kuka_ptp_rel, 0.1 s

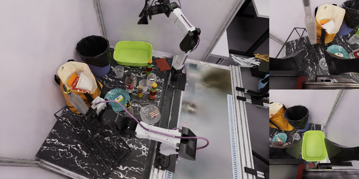R joints -41 89 105 -40 -48 -18, 378 -472 404, 95 18 -26, 18 -98 -1, 86. L joints -2 76 61 2 16 8, 430 251 284, 93 -31 -22, -33 -94 -8, 82. Camera 142 451 972, 15 -49 -86, -96 -28 0

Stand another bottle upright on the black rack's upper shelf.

L: PTP_REL {A1 0.98, A2 -1.70, A3 -1.19, A4 -0.62, A5 1.56, A6 0.66}
L: GRIP(83.1)
